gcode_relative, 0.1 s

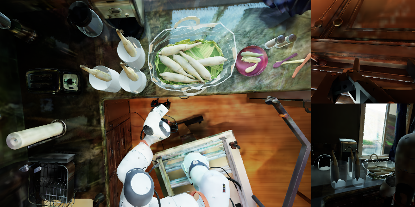R 462 74 65, 40 -38 -83, 41 89 -21, 73. Camera 490 51 1066, -4 9 -100, -31 -95 -7

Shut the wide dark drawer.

G91 G1 X3.0 Y-0.8 Z-0.1 A0.0 B-0.2 C0.1 S73.2
